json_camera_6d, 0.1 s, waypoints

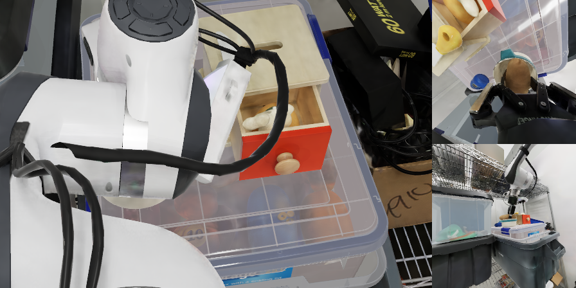R -106 6 854, -17 33 93, -33 87 -37, 68. Camera 1006, 0 -61 -79
{"arm": {"position": [-0.106, 0.006, 0.854], "rotation": [0.929, 0.367, 0.039, -0.328, 0.869, -0.370], "gripper": 0.068}}

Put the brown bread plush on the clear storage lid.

{"arm": {"position": [-0.111, 0.003, 0.851], "rotation": [0.931, 0.357, 0.078, -0.305, 0.876, -0.373], "gripper": 0.013}}
